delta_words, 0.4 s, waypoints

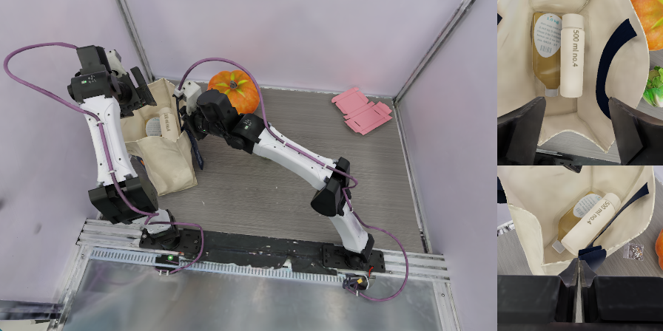R -170 638 494, -76 38 52, 56 1 83, 3. L -307 617 544, 2 75 66, 91 -29 30, 75. Camera 929, 2 87 49, 100 -2 0

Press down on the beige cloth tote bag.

R left 29 up 11 near 13 tipaway 2 ccw 4 tipleft 3 close 1 L open 1
